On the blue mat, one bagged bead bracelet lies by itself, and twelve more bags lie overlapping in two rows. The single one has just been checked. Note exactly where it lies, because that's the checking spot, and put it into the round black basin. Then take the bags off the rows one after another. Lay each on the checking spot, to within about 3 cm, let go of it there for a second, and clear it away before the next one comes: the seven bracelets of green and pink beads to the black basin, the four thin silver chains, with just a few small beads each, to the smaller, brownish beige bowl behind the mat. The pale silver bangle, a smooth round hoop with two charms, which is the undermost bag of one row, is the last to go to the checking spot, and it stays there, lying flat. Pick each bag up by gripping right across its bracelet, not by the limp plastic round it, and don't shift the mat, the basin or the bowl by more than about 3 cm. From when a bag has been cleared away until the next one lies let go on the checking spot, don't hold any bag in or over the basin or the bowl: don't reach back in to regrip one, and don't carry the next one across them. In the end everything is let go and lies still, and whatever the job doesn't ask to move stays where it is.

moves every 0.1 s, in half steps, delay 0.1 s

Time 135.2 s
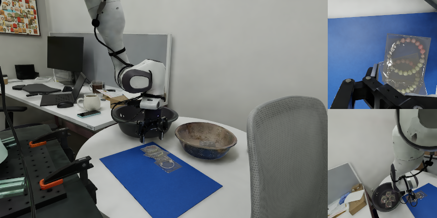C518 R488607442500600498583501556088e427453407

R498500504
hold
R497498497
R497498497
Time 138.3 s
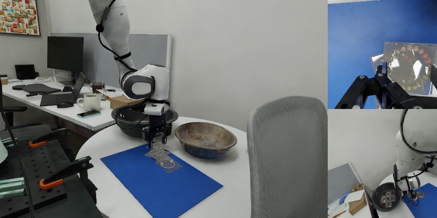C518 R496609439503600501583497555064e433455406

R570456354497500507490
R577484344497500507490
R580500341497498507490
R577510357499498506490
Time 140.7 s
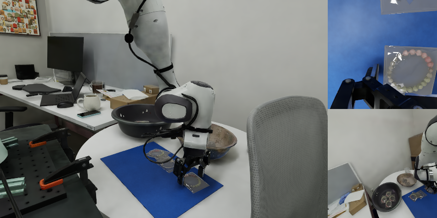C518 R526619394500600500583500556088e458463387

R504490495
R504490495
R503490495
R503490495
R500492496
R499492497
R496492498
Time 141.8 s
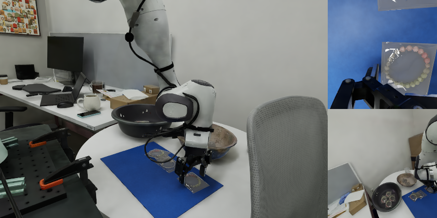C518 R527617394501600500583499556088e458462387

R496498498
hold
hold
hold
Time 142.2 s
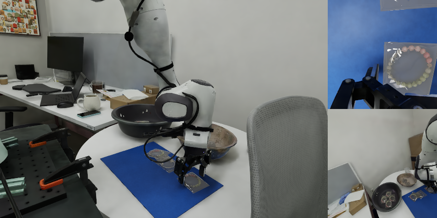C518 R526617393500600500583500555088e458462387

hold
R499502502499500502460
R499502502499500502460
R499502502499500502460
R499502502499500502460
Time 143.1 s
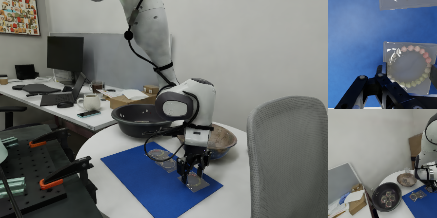C518 R527616393501600499583500556064e456460388

R452386566502494501490
R432376590502486501490
R415378608502476501490
R405386615502468501490
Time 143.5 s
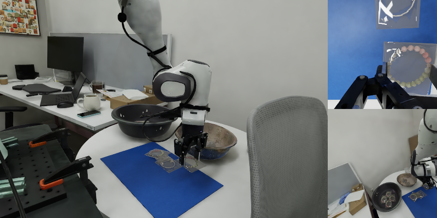C518 R523601404501600500581499559064e449450390

R402396616503460499490
R405406615501454498490
R407420615501450498490
R407432620501446498490
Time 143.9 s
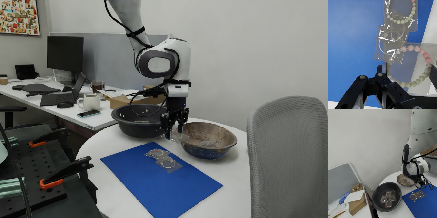C518 R509587424503600501566498575064e435438393

R405450624502444496490
R405466628502440496490
R405482632503436497490
R406492637503434497490
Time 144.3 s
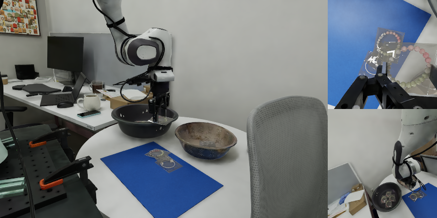C518 R494579443504600502544497590064e425433395

R412496642503434497490
R418498647504434495490
R421512651504436495490
R425528652503438495490
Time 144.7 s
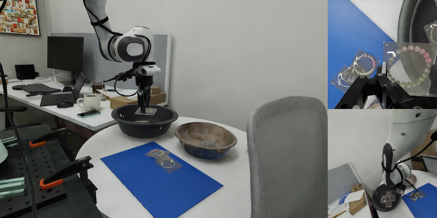C518 R478577463505600505513495599064e419433398

R434564648502444496490
R440594644502446496490
R459626626501452498490
R474648613501456498490
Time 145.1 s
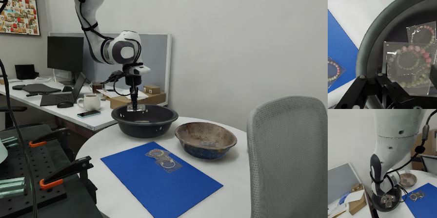C518 R463584484505600507483494598064e415443406

R489648594501470498490
R498640585503482497490
R505616571505490498490
R508594559507492499490
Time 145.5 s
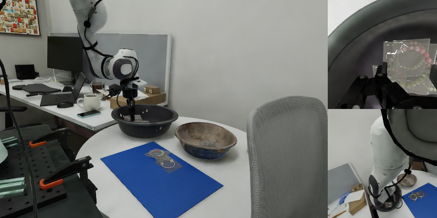C518 R460601492505600505474496596064e416457413

R509570548506494501490
R508554539506496501490
R507536532506496501490
R508526526506498501490
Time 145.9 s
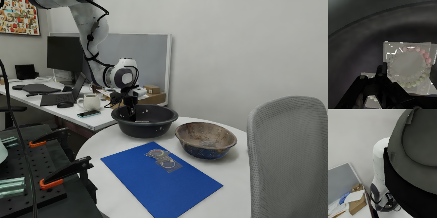C518 R460610496506600506472496596064e416467416

R505518522505498503490
R507516519505498503490
R505516518505498503524
R504516515505498503524
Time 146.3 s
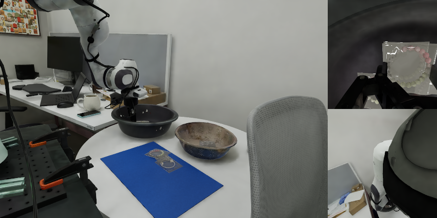C518 R460610497506600506471496596064e417469417

R503516512504498502524
R504512511504498502517
R503508508504498502507
R500502504
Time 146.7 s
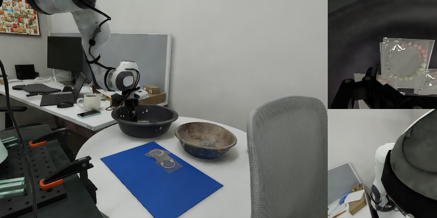C518 R461613499505600507471494595088e418471417

R498498504
R497496501
R497496501
R496498498
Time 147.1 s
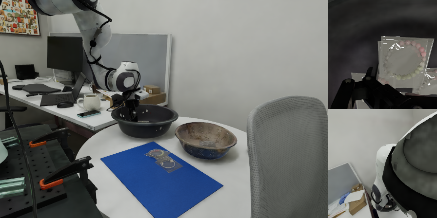C518 R461613499505600508470493595088e419471417

R497498497
R497498497
R497498497
R499498497
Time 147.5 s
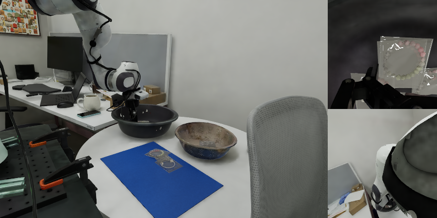C518 R461613499505600509470493595088e418471417

R499498497
R498482495
R496466494
R493430490498504499500
R492398485498506499500
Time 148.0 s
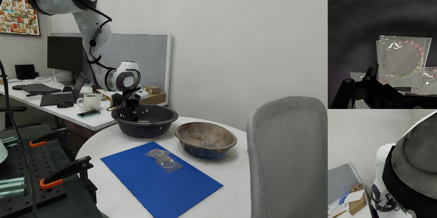C518 R461611500505599509471492595088e418468416

R495362467497516501500
R500338447495528502500
R517346406491540505500
R528364374488548508500
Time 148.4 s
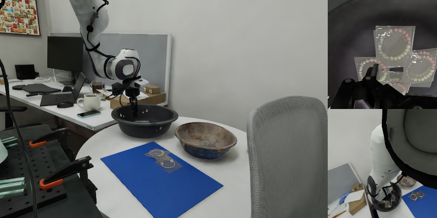C518 R462595500506599512477490597088e416458413

R545406342489554510500
R554442327489558510500
R559470320489562510500
R564484325491562509500
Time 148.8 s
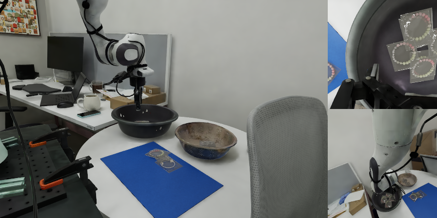C518 R471582482505600507501493600088e416442406

R565490332494562508500
R568490340497562507500
R565512350497560505500
R563532359497558505500
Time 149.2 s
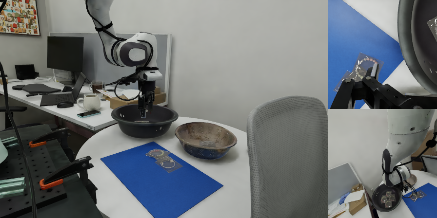C518 R483583457502600502531497595088e421437400

R550568387497552505500
R542598409498546504500
R530612445497536501500
R521618470498526499500
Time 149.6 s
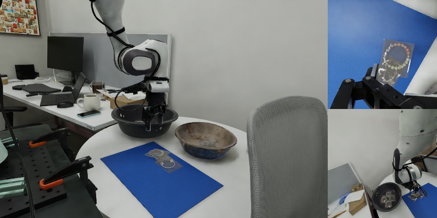C518 R492593436500600500554500584088e429440399

R514598493498516499500
R515578507500510500500
R515546516503508499500
R514524517503506499500
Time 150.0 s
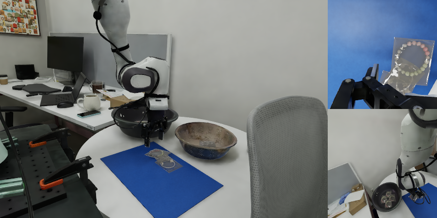C518 R492606433500600499558501581088e433448402

R512510517503506499500
R510504516502506501500
R508504515502506501500
R508504512
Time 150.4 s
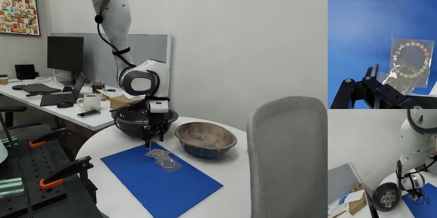C518 R493607434500600499559500581088e434450402

R505506509
R502506505
R501504503
hold
